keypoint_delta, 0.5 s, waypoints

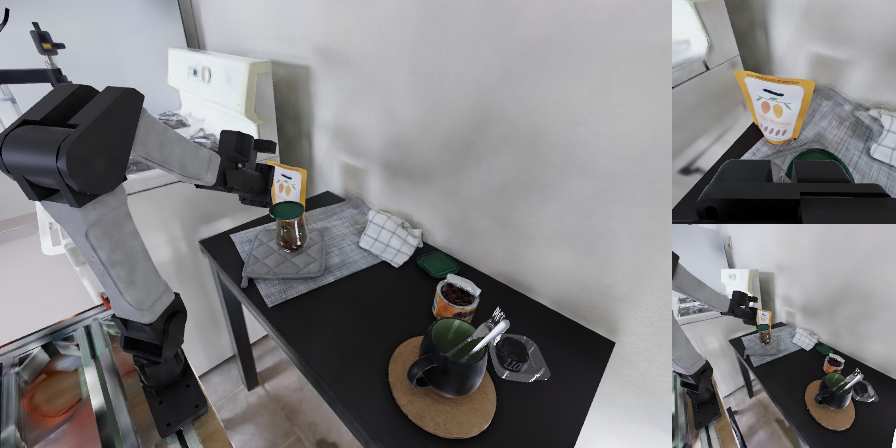R -169 398 699, 25 52 82, 96 0 -29, 0. Camera 539, 0 55 84, 100 -1 0

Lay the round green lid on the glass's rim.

R503503505489503501512504493
